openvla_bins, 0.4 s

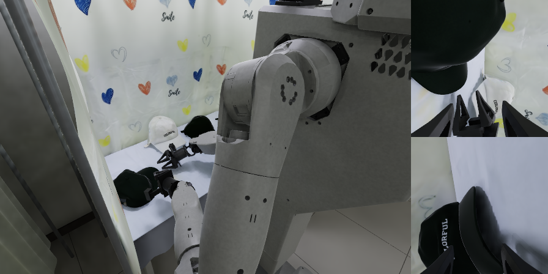R -236 148 1164, -88 48 -4, 35 70 62, 49. L -216 184 985, -65 -14 74, -20 -92 -35, 48. Base. Camera 826, 0 -83 -56

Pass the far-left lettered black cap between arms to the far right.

125 139 128 127 128 128 140 128 128 128 128 128 128 140 128 128 128
